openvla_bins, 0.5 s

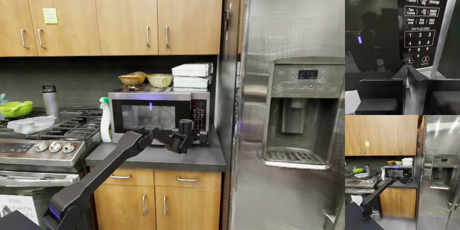R 105 92 1120, 28 -19 94, 96 8 -27, 0. Camera 501, -1 -96 -28

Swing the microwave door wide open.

124 135 103 128 134 130 0
